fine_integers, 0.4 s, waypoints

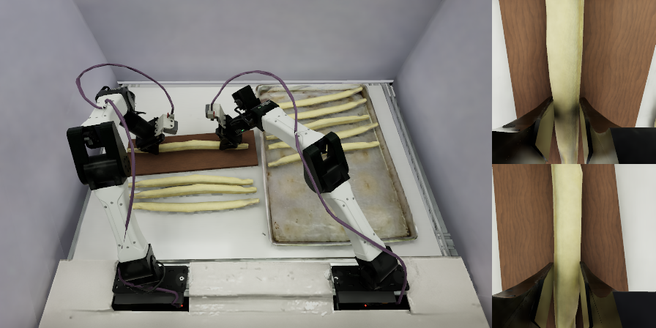R 444 124 41, -3 79 -61, 100 0 -5, 28. L 431 346 36, 4 -48 -87, -99 -14 3, 27. Camera -109 45 859, 50 -1 -87, -1 -100 1
44443,12365,4105,-16841,-16447,-7784,2772,43100,34625,3638,20804,-17913,5109,2720

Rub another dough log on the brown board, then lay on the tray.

45193,11202,4328,-17201,-16970,-8035,1230,44268,33198,3883,20416,-17678,6064,1170
